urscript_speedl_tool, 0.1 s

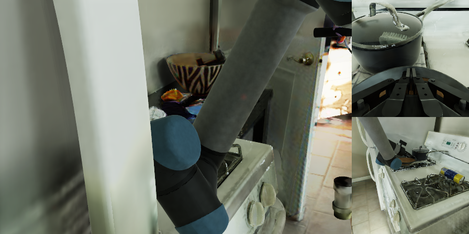R -220 381 659, -77 49 41, 47 0 88, 1. Camera 467, 0 35 94, 100 0 0

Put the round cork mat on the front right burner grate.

speedl(in_tool([-0.017, 0.001, 0.000, 0.00, 0.00, 0.00]), a=5)
rq_move(255)
